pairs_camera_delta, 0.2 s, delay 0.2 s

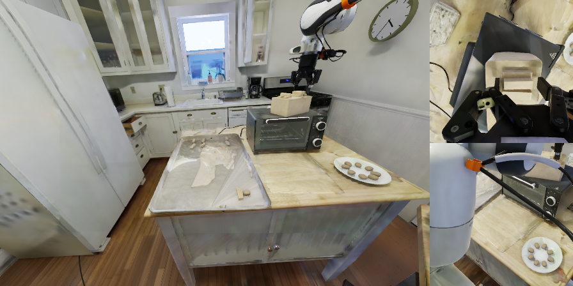R 458 -275 702, 6 89 45, 39 40 -83, 66. Camera 428, -7 -88 -47

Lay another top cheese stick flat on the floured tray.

position x=+2 y=+0 z=+1 rotation rx=+0.6 ry=+0.1 rz=-0.7 grip=+1
